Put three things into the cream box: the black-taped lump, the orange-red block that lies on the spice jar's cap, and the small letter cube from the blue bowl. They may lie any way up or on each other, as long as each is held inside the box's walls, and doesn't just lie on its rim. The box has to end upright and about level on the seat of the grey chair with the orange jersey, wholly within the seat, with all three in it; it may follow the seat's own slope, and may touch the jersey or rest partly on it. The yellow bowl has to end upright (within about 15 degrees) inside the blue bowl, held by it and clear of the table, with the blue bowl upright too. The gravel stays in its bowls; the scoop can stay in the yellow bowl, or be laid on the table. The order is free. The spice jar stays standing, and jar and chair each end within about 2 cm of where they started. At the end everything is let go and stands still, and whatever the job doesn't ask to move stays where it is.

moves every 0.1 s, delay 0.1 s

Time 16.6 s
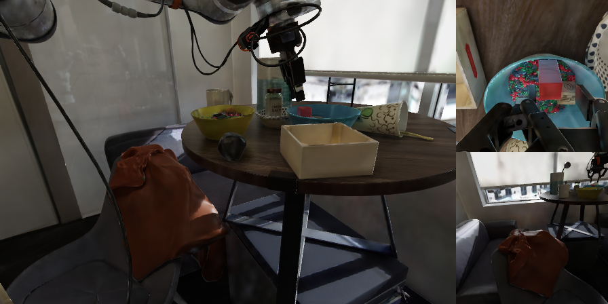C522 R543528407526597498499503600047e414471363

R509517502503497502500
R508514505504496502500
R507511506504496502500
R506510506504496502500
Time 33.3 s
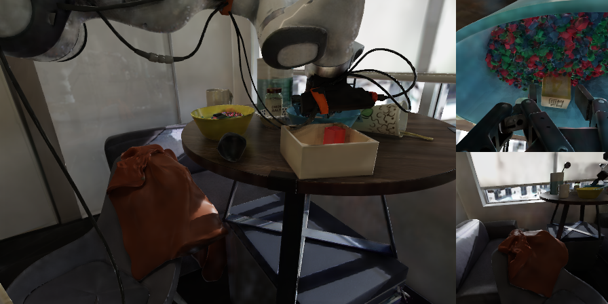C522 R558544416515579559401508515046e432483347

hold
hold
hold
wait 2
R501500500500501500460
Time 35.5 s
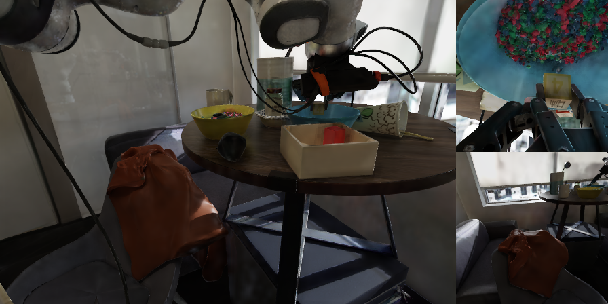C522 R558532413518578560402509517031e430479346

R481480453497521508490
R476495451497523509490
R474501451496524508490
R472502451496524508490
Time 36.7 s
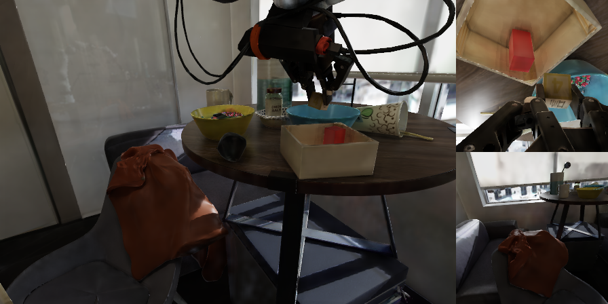C522 R544522373533586539437489577031e404454336

R491531487497506500490
R495533493497503499490
R499528498
R501522501
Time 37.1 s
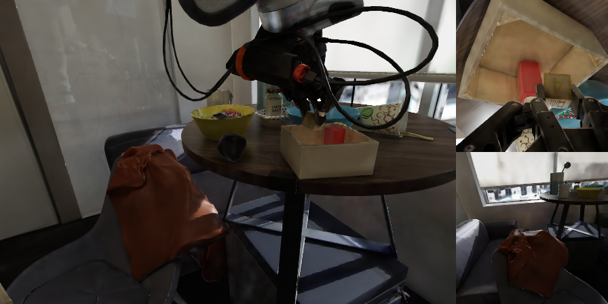C522 R540532368533587535444489582031e401452335

R504517502
R506514503499498497490
R508512503499498497490
R509508504499498497490
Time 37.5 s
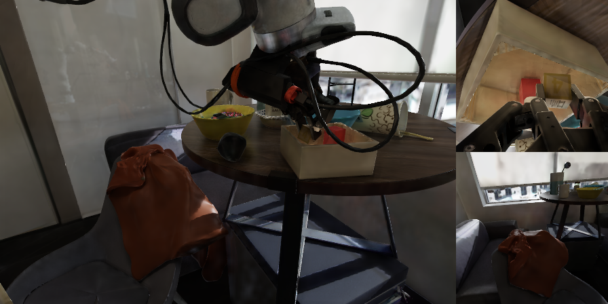C522 R538538367533588534445488583031e401452335

R509507504499498497490
R510507504499498497490
R509508504499498497490
R510507504499497497490
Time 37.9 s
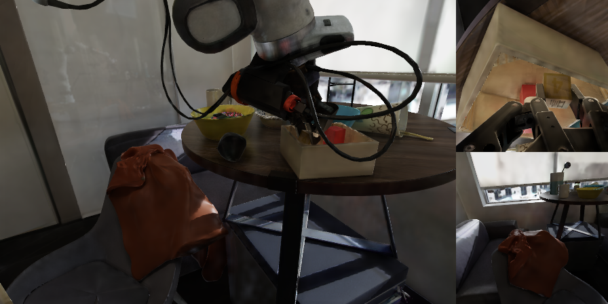C522 R538540367533588534445488583031e402453336

R510506504499497497490
R510504504499498497490
R510502504499498497490
R510501504499498497490
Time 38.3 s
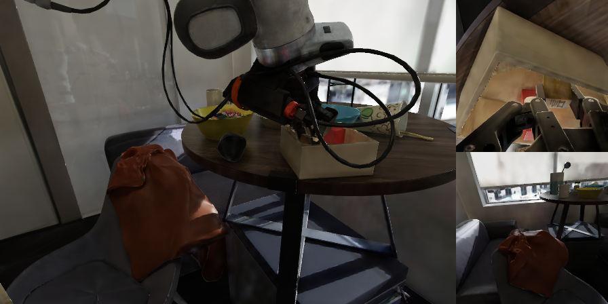C522 R538542367533588535445488583031e403453336

R509500504499498497490
R510500503499498497490
R510500503499498497490
R509500503499498497490
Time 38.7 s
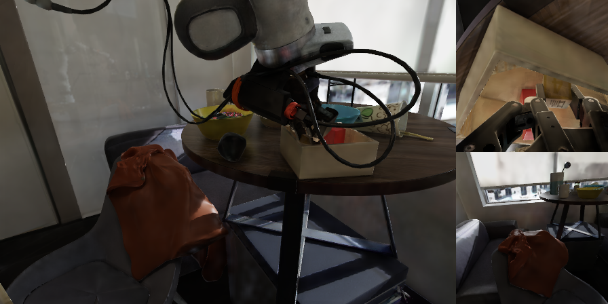C522 R539542368534588535445489582031e403453336

R507500501
R506499500
R505498500
R503498500
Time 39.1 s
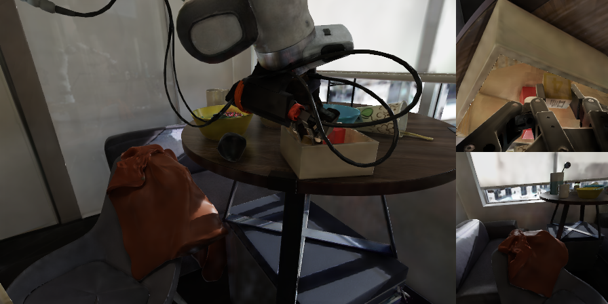C522 R540543368535587534443491582031e404454337

R502499501
R500500501
hold
hold
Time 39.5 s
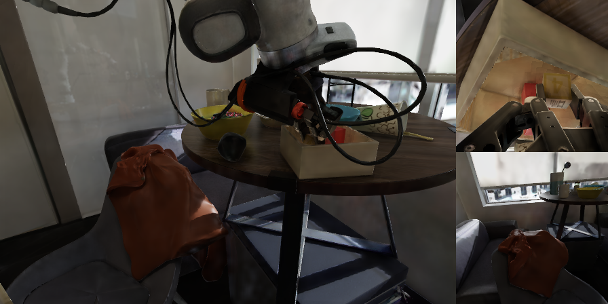C522 R541542368535587534443491582031e404454337

hold
R498500500500500501514
R498500500500500501510
R498500500500500501510
hold
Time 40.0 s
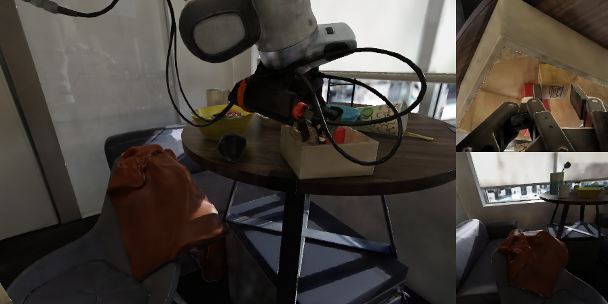C522 R541542368535587534443491582039e404454337

hold
hold
hold
hold
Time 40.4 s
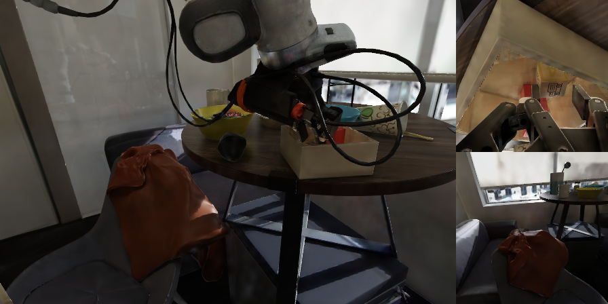C522 R541542368535587534443491582041e404454337

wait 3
R500484499
R500469499
R493453500498498500500
R486444500496496501500
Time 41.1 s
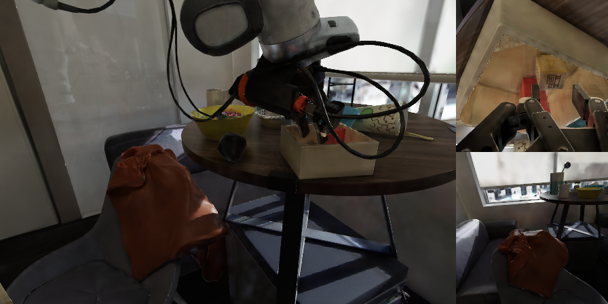C522 R541538369534587535443490581041e404454336

R473455502493490503510
R465471504489484504510
R458488506486481505515
R456499507485478505507
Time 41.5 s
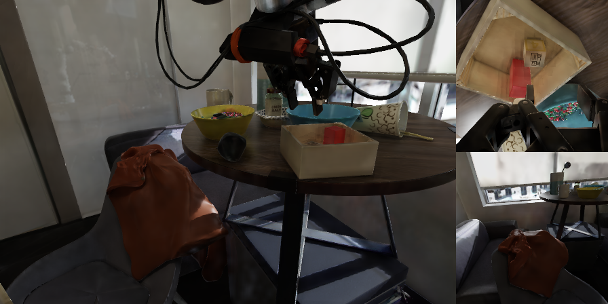C522 R535525369528590532434493575052e399451334

R455503507485477505513
R455503506485476505507
R454502506485475505513
R453500506485475505507
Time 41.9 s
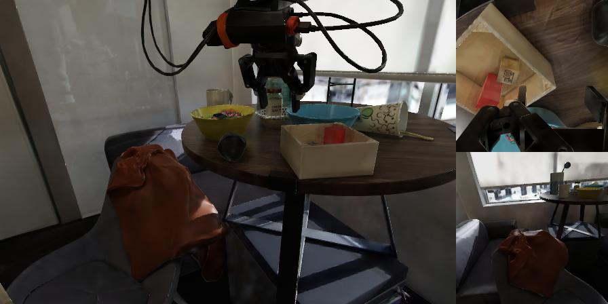C522 R522526371515596523420498560066e395449334

R452500507485475504513
R454500506486476504507
R465500504490481502506
R469503503491482502506
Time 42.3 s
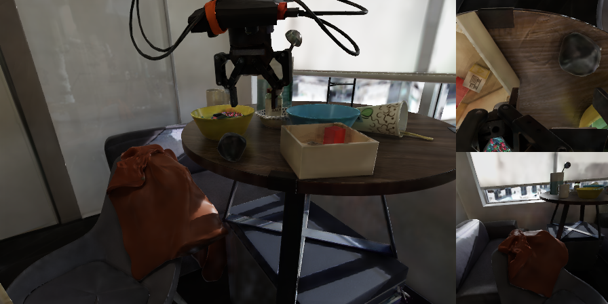C522 R510526374505599511408500540080e392448334

R472506500491483502506
R475507500492485502505
R479509501494489501500
R483510501496492500500
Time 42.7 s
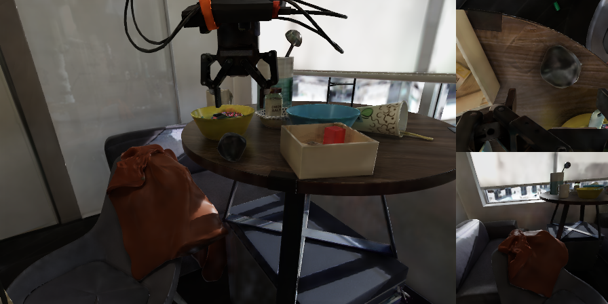C522 R504527375500600503404499527086e390448334

R485510500497494500500
R486509500498495499500
R488509500498495499500
R490509500499496498500
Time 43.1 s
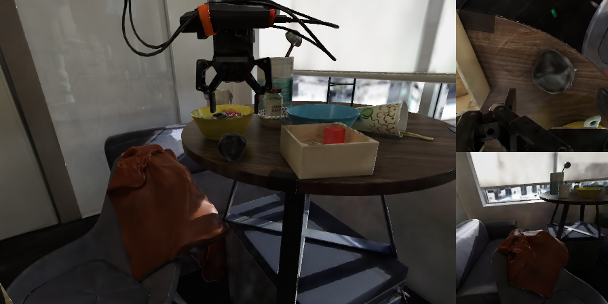C522 R501529375498600501403498523086e390448334

R492510500499496498500
R494508500500497497500
R495506501500497497500
R496504501500497497500
